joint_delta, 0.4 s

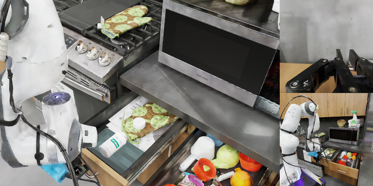R joints 0 29 -7 -154 -59 185 45, 337 22 -81, -1 -2 -100, -14 99 -2, 21. Camera 127 -497 746, 52 54 -66, 73 -68 2

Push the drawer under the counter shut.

R560552446526503552518501
